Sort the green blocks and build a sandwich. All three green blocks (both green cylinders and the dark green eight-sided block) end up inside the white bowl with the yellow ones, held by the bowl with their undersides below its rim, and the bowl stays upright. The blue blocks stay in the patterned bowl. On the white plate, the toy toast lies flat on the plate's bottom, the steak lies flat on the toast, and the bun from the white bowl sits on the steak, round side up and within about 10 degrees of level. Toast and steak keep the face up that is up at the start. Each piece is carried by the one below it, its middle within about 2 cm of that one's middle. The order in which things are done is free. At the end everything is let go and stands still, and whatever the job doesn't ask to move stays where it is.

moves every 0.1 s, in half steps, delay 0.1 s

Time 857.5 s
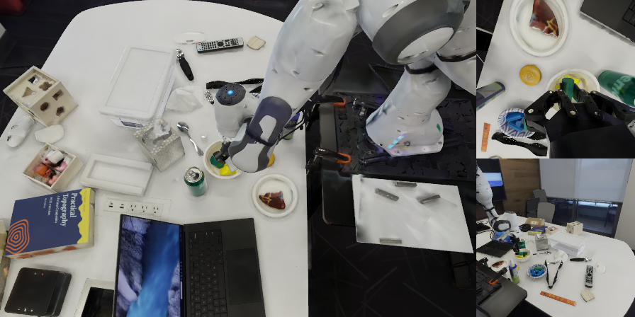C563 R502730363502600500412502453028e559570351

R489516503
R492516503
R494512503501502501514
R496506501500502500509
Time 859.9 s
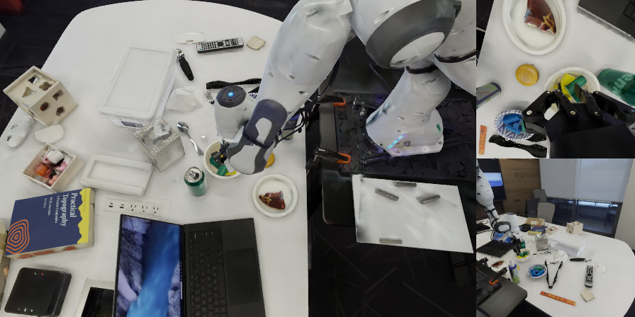C563 R501732363500600500411500454037e557571351

hold
hold
hold
R500478500500498500537
R500456500500496500537
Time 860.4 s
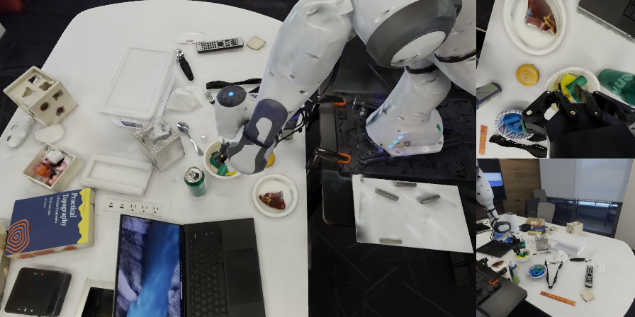C563 R501732363500600500411500454038e558571351

R505442518500482500534
R511438535501470499525
R515452545501460499516
R518468548500454497506
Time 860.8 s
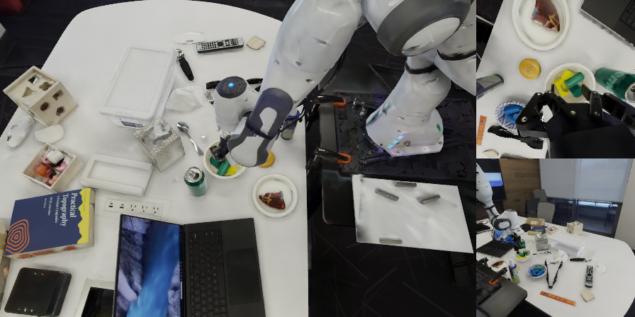C563 R500726366499600500416500446071e560566353

R518482551500450497500
R517490555499448499500
R515496556499448499500
R512498556499448501500
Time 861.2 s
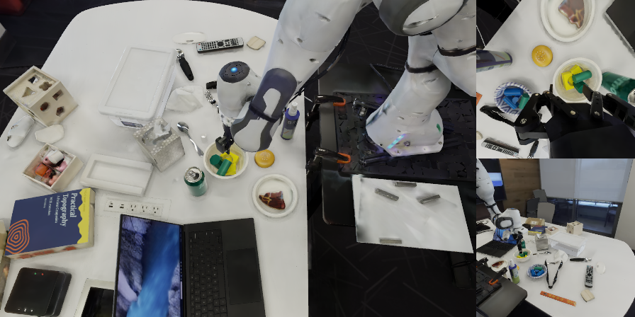C563 R503722374501600500432501427073e562563359

R511500563499448501500
R510500568500446503500
R508502572500446503500
R508502572500448503500
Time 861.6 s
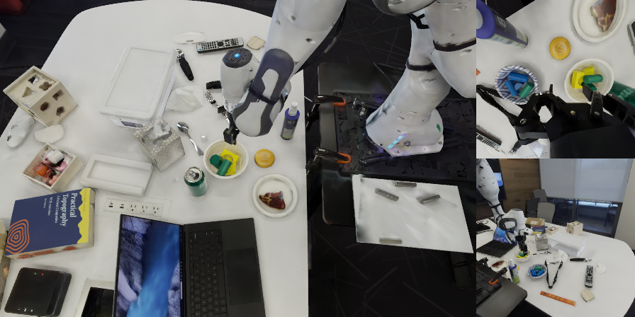C563 R506723385502600500454501411073e561562367

R508504572500448503500
R508504572500446506500
R507504571500446506500
R507504571499446504500
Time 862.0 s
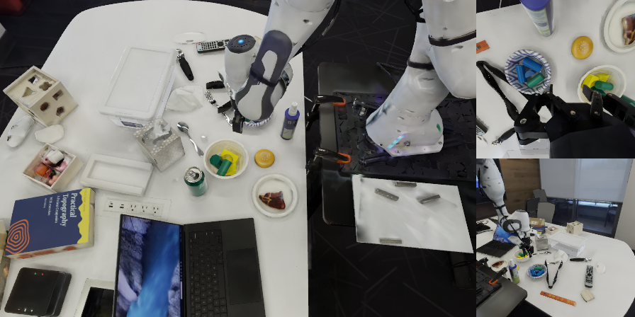C563 R508723397502600500479500402073e560561377

R507504571500448503500
R505504569500448503500
R498502548501462504500
R496504541500466506500
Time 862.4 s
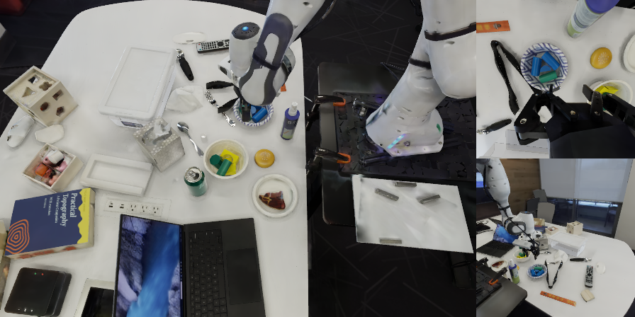C563 R511724408502600500505500400073e561561386

R494504535500468506500
R495504534500470506500
R493504530501476504500
R492504526501480504500
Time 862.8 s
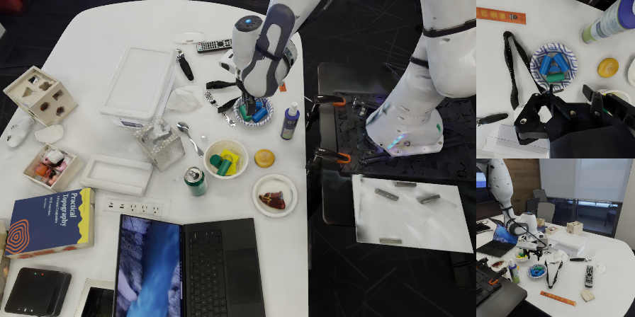C563 R513724414502600500520499402073e562561391

R489506520500482503500
R488506519500484503500
R488506519500486503500
R486506520500486503500
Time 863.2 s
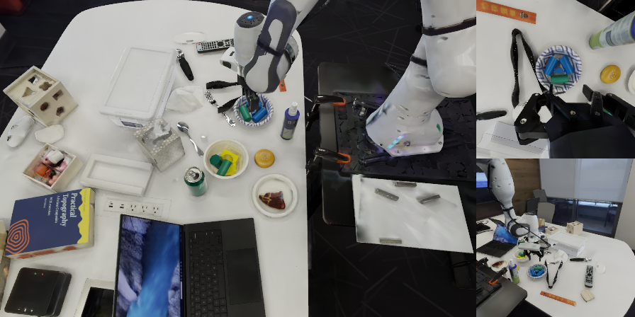C563 R514724418502600500529499404073e563561394

R486506520500486503500
R485506516500488503500
R485506510500492503500
R482508505
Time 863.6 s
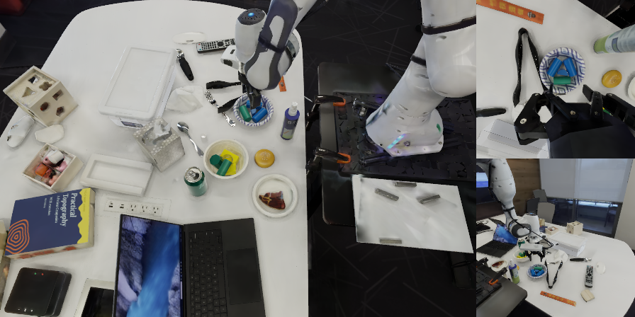C563 R515724420502600500535500406073e563561395

R482508502
R480508500
R482508502
R484508502
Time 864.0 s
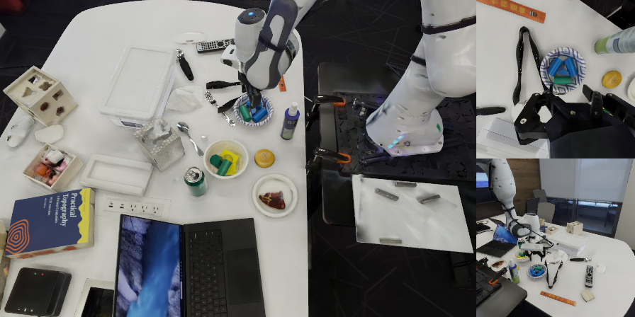C563 R514724420501600500536500407073e563562396

R492510503
R494510503
R497508500
R497504500
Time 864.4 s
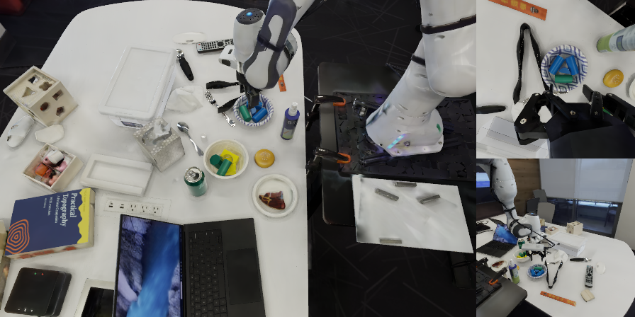C563 R513724421501600500537500407073e563562397

hold
hold
hold
hold
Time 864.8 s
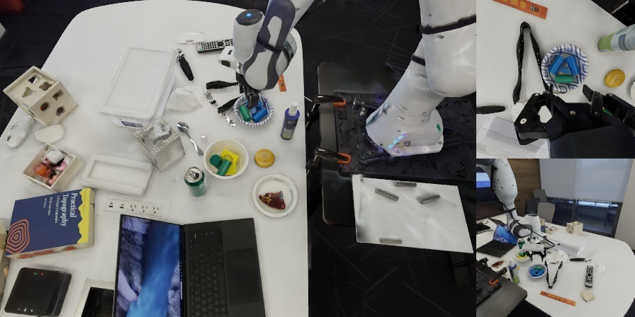C563 R512725421501600500537500407073e562563397

hold
R500520497501500501495
R500544497501500501495
R500562497
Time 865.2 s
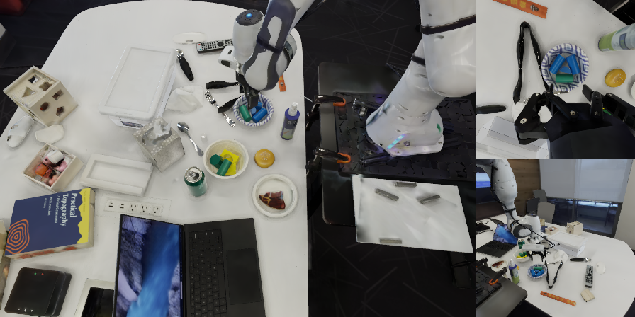C563 R512726421500600500537500407071e562564397

R501568499
R499564501
R496552504
R493542504
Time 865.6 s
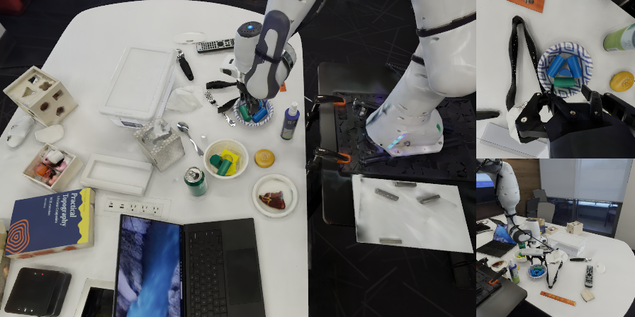C563 R513734420500600501537501407069e557570398

R493534504
R494528503
R497524503
R499522504
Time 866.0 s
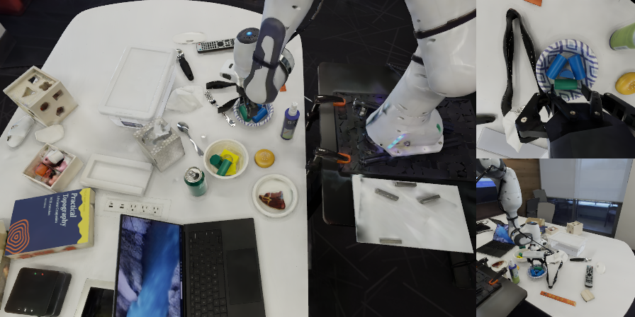C563 R512739420500600501537501407069e555574400

R499520504
R499520504
R499516504
R499512501
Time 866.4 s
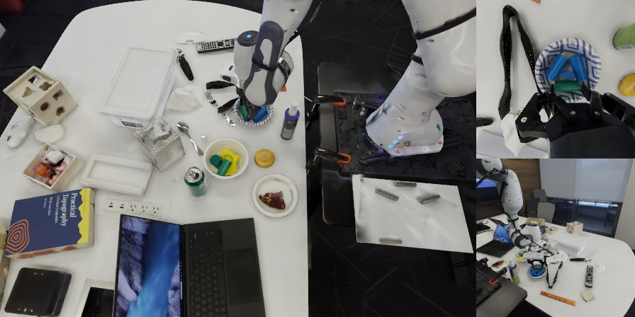C563 R512741420500600501536501407069e554576400

R499508501
R500504503
R500504503
R500504503
R500504503
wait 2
